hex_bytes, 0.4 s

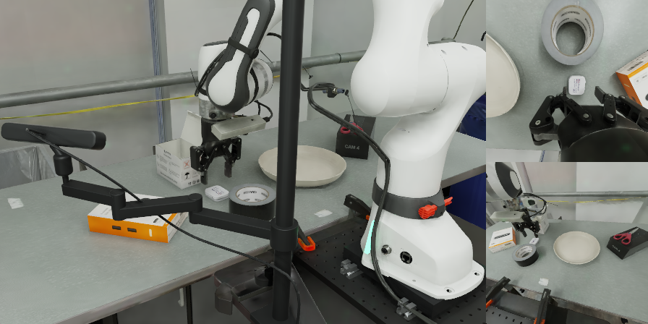R -67 546 1128, -1 100 -1, -79 -2 -62, 68. Camera 601, 0 41 91, 100 0 0

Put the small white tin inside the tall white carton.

7FE7FC7F9800800800312
